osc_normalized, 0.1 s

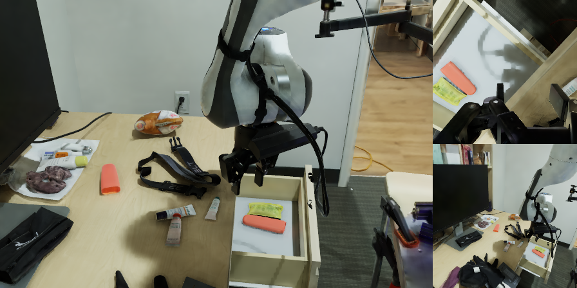R 421 -227 53, 6 -4 -100, 72 70 2, 55. Camera 315 563 631, 18 -84 -51, -98 -21 0

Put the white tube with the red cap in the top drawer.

[0.057, 0.054, 0.000, 0.009, 0.004, -0.055, -0.25]
